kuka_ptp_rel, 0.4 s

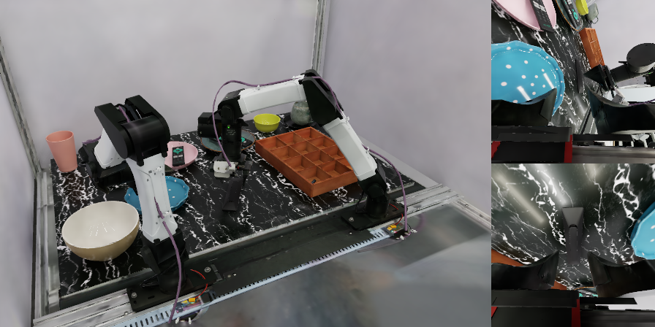R joints 51 127 109 -73 -12 -97, 270 30 65, -17 11 -98, 53 85 1, 61. L joints 17 95 45 -6 71 -1, 323 234 111, 45 -85 -27, -40 -46 79, 67. Camera -633 421 705, 78 -37 -51, -44 -90 0

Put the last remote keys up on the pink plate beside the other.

R: PTP_REL {A1 -0.14, A2 -0.35, A3 -0.31, A4 0.21, A5 -0.06, A6 0.18}
R: GRIP(61.9)
L: PTP_REL {A1 0.90, A2 2.70, A3 -9.69, A4 37.81, A5 -1.66, A6 -37.45}
L: GRIP(67.5)
